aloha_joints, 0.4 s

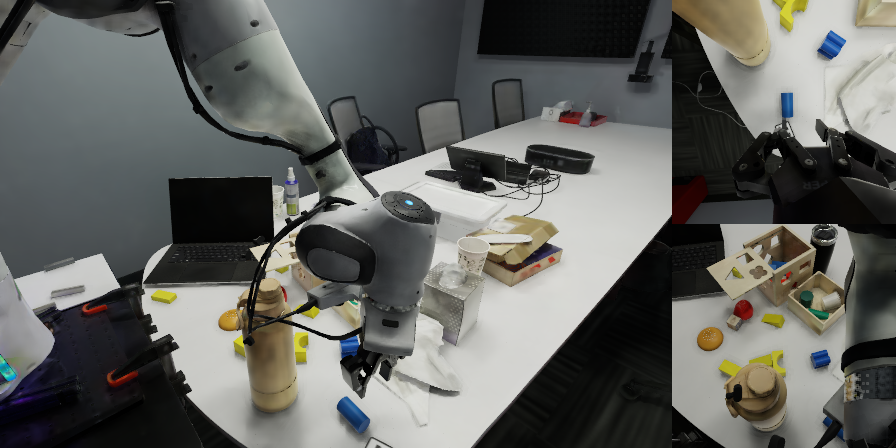R joints -28 44 -10 -111 23 149 36, 458 -346 106, 0 12 -99, 100 -5 -1, 54. Camera 124 -655 630, 57 69 -44, 76 -64 -1
[-0.493, 0.762, -0.168, -1.945, 0.402, 2.600, 0.624, 0.61]

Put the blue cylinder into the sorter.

[-0.520, 0.763, -0.122, -2.032, 0.409, 2.701, 0.564, 0.61]
